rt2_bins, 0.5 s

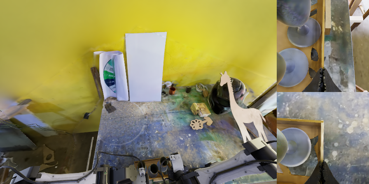R 39 -116 56, 47 5 -88, 10 -100 0, 3. L 7 67 57, -2 -62 -78, -100 0 2, 3. Camera -59 71 810, 68 -5 -73, -9 -100 -2

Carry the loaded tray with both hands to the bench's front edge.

0 128 128 114 128 128 128 255 129 128 115 128 128 128 255
